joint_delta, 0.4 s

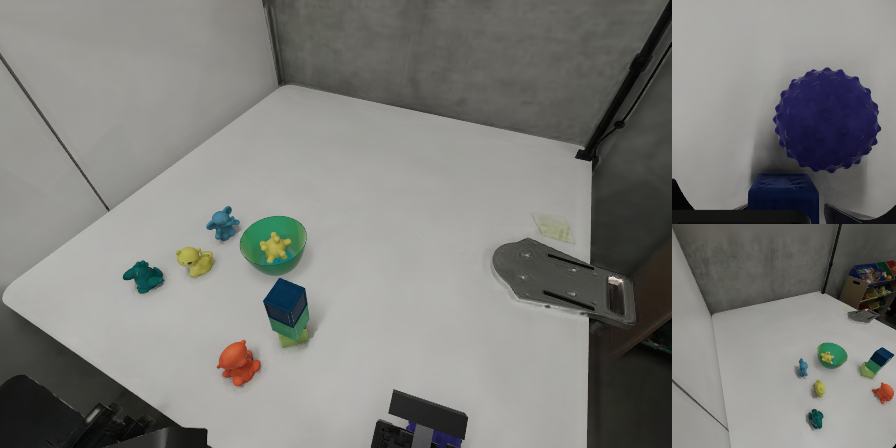R joints -51 141 89 -23 -23 -56, 318 -340 39, 46 6 -89, 14 -99 1, 64. Camera 224 -302 668, 61 33 -72, 45 -89 -3

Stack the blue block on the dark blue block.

R503502502500504510475
